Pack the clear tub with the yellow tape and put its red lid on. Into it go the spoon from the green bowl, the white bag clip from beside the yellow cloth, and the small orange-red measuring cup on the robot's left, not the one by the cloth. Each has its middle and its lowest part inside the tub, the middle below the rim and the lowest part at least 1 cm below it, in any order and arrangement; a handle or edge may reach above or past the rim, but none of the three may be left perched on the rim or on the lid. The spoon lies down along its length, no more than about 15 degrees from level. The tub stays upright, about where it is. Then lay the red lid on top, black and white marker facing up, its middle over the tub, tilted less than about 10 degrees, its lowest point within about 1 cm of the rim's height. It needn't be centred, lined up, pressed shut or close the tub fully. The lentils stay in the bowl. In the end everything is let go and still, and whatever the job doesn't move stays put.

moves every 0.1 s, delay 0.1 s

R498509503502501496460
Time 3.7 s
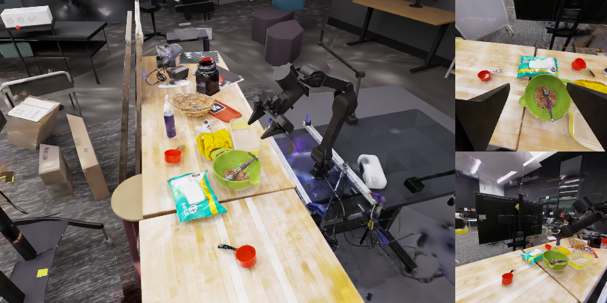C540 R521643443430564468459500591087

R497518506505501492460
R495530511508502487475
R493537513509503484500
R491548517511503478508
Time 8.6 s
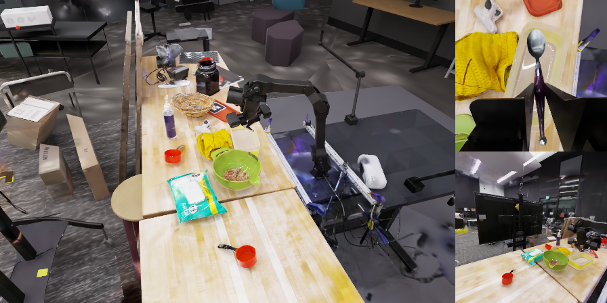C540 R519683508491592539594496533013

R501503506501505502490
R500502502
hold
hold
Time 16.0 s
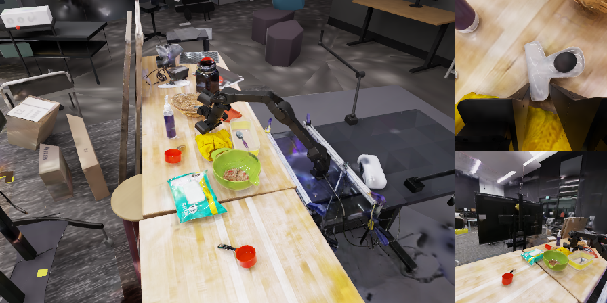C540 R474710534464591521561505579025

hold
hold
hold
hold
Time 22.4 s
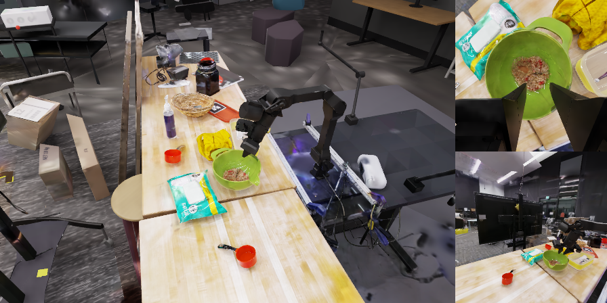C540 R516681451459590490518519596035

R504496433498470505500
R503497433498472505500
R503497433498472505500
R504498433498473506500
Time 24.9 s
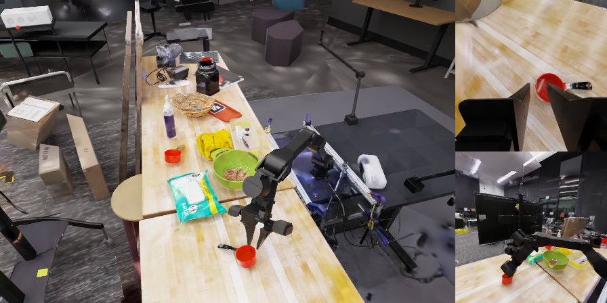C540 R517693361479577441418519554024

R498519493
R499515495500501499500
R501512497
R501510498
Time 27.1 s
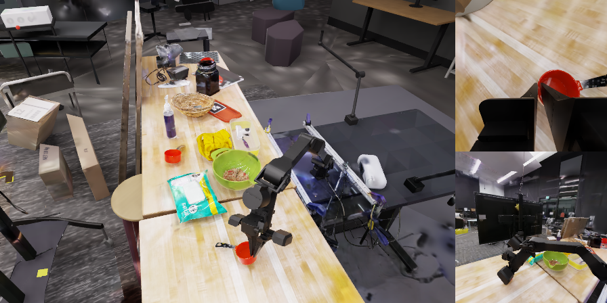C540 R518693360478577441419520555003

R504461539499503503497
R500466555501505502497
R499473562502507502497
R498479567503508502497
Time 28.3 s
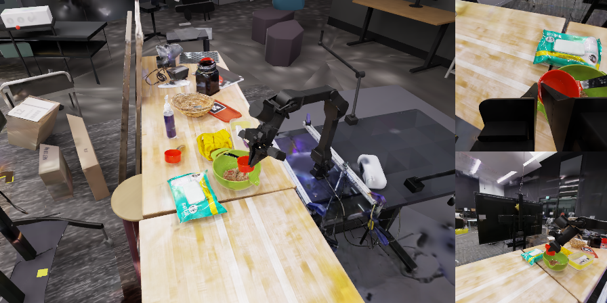C540 R518670435453579460444508582003

R498506571503517501497
R499510570503518500497
R499512569504519500497
R499516569504519499497
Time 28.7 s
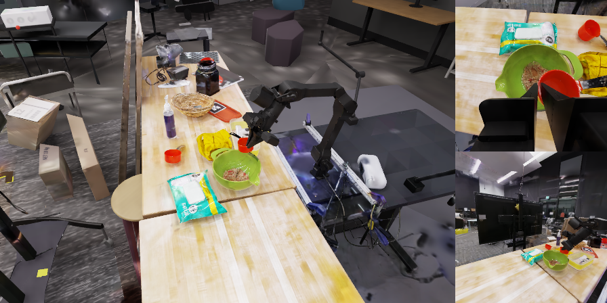C540 R518673463445580476466505594003

R498517567503518500497
R499516556502515500497
R499514545502513500497
R499509530502509500497
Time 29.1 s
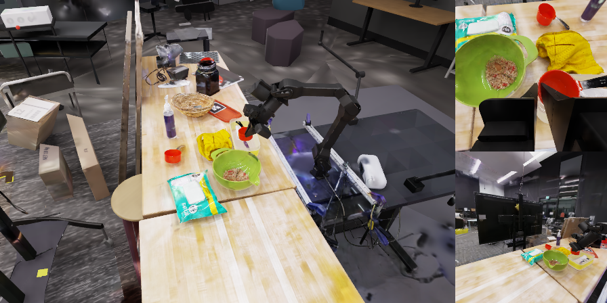C540 R517679486442581492488501599003

R499507524502506500497
R500504512
R500502504
hold
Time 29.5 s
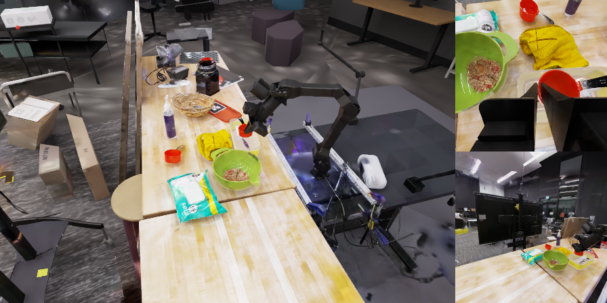C540 R517681492442581497493499600003

hold
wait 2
R500506500
R500513500
R499523501
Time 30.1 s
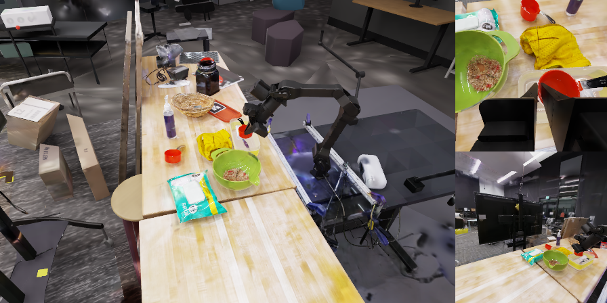C540 R517684492442581496493499600003

R499528500500500501497
R499531500
R499528500
R500522500
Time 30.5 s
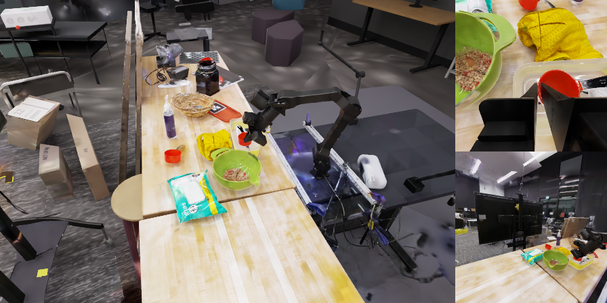C540 R517695492441581496493499600003

R500517500
R499512500
R499510500
R500505500
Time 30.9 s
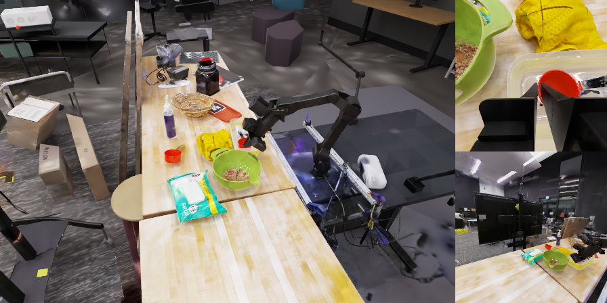C540 R517700492441580497493499600003

R500502499
hold
hold
R500499501500501500520
R500499501500501500520
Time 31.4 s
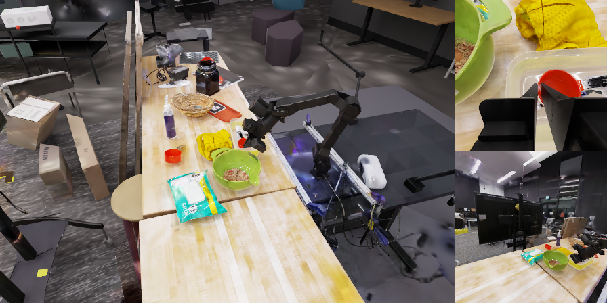C540 R517701492441581497493499600006

R500493500500500500517
R501487499
R500476501
R500469501
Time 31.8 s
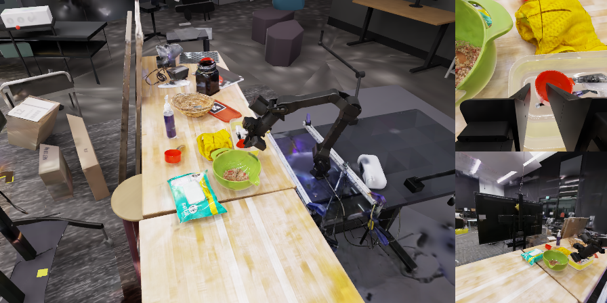C540 R517696492441581497493499600023

R500467519500507499500
R499468538499515498500
R498479555499521498500
R497490563499523498500
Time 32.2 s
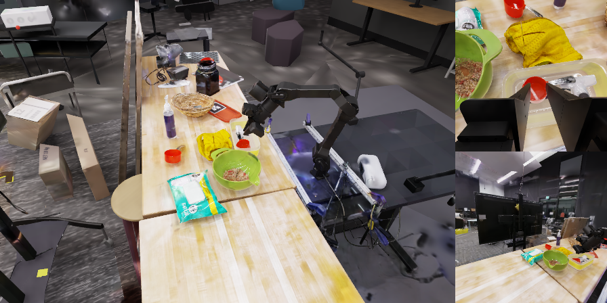C540 R517684504443582505509500600023

R497497566499523497500
R498497566498522497500
R498499566498521497500
R498499566498521498500
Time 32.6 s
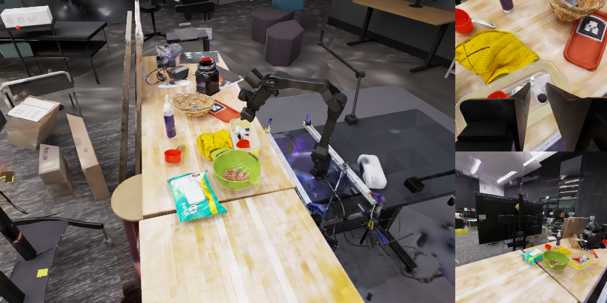C540 R516683531450584520540501592023

R497501566498520498500
R497501566498519498500
R497502565499517498500
R498503564499516498500
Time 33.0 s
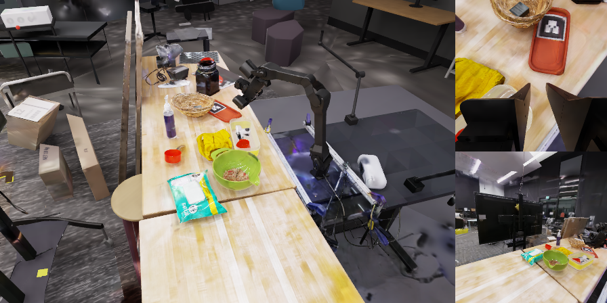C540 R515684557460586530562501578023

R498504554499514499500
R499504544498511499500
R498504532499508499500
R500502524500506499500
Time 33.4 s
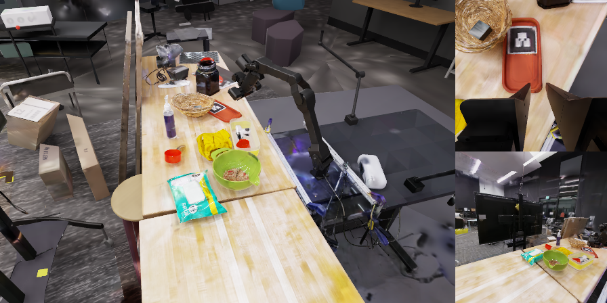C540 R514687576467588535574501567023

R499501513500503500500
R500500505
R500501500
hold
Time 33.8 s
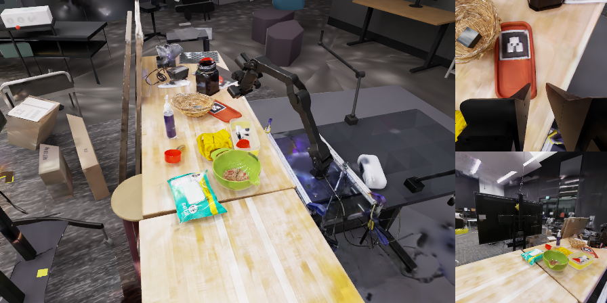C540 R514687579468588536576501565023

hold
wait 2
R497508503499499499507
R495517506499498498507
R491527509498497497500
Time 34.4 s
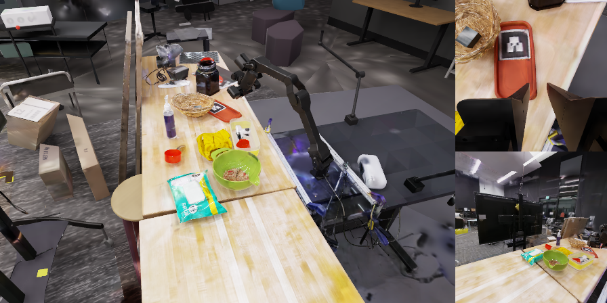C540 R513690580469589534575501566031

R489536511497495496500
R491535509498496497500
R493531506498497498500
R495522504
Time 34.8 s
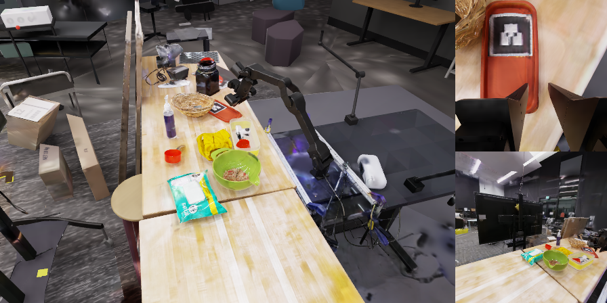C540 R510703584471591530572500570030

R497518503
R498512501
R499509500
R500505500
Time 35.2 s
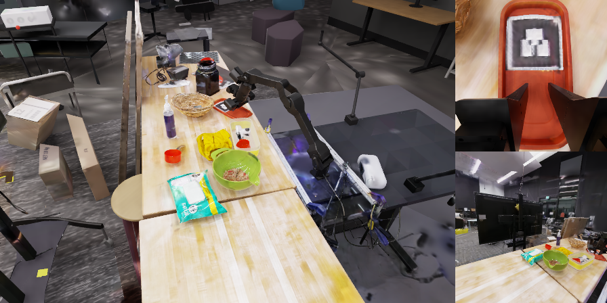C540 R510709584471591529571500570030

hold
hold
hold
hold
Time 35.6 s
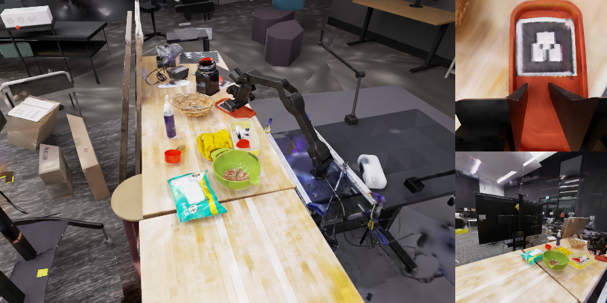C540 R510710584471591529571500570030

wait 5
R500492500
R500485500501501501500
R506477504
R512474507502500501500
R527483515501500500500
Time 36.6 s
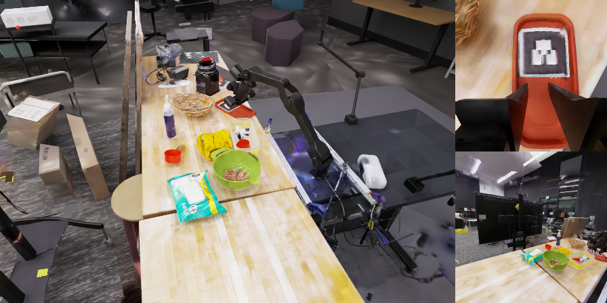C540 R511703585470590530572500570030

R539495521499501498500
R535509521498501497500
R525515516498501497500
R510519507
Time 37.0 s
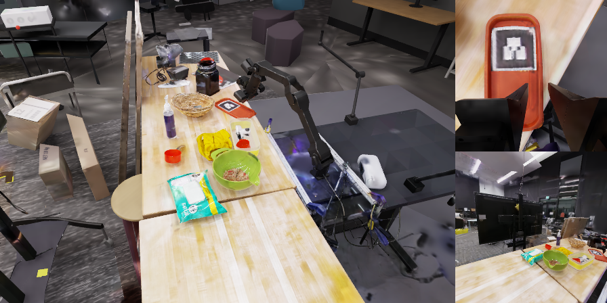C540 R524702593472591530572499569030

R502518503
R499515502
R499512500499500499500
R501506500
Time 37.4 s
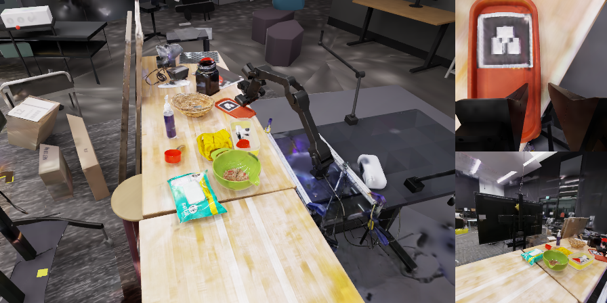C540 R525708593473592529572499569030

R501503500
hold
hold
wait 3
R500500500500500500470
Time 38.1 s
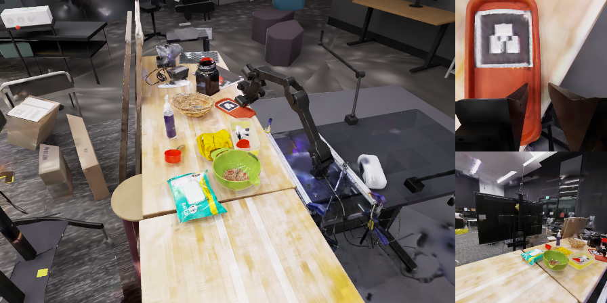C540 R525709593473592528572500569030

R499501500500500500470
R499500501500500500485
R500500501500500500494
R500500501500500500494
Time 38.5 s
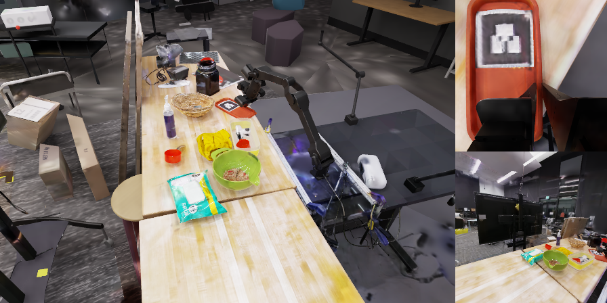C540 R525709593473592528572500569006

R500501500500500500494
hold
hold
R501494499
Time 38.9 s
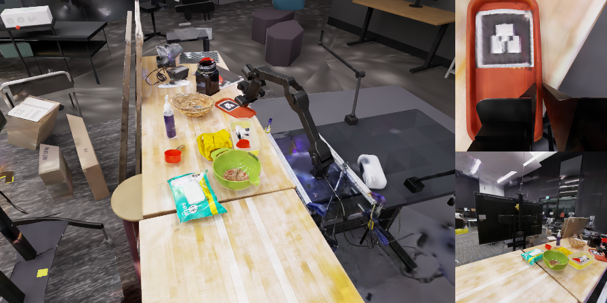C540 R525709593473592528572500569006

R501489497500500501494
R503477496502500502494
R504470495503500502494
R505463480500504501494
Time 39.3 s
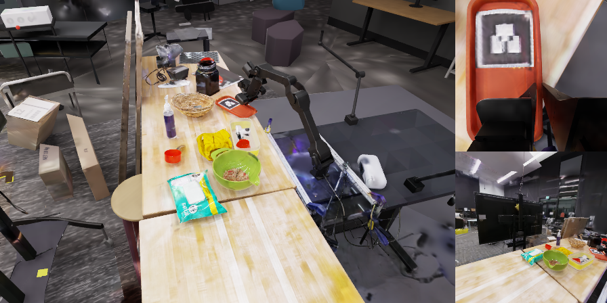C540 R526702592472591530572500569006

R507459467498509501494
R507468449495515501494
R506480439493519500494
R506489433493521499494
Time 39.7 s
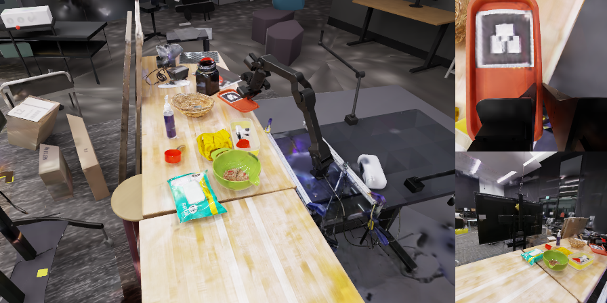C540 R528689574478593529584503555006

R506490432494522499494
R506491433496520499494
R505493433497518499494
R505496432499515499494
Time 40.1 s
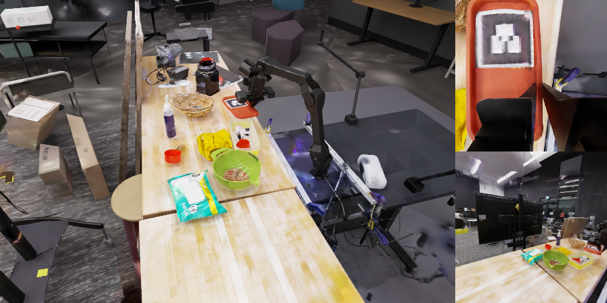C540 R530685547489595529595502530006

R506497432500513500494
R506500434502511501494
R506502436503509501494
R504503446504506502494
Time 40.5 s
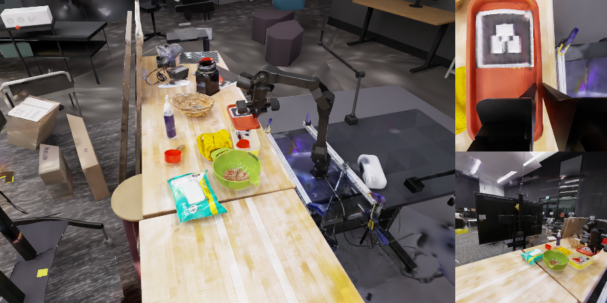C540 R531684520495594534599500515006

R504503456503503502494
R502502470502502502494
R502502478502501501494
R501501489
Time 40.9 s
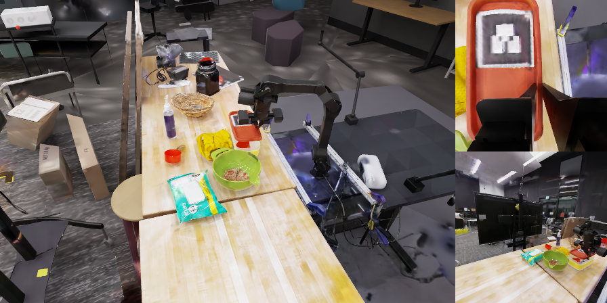C540 R532685507494593537599501512006

R500500496
hold
hold
hold
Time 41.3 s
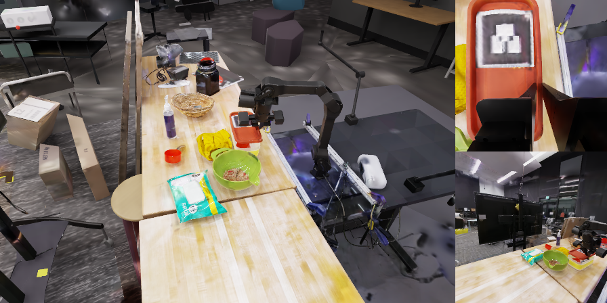C540 R532685505494592538599501512006

R500504501501499503494
R499509501502499504494
R499511502501499503494
R500510501
R501508501
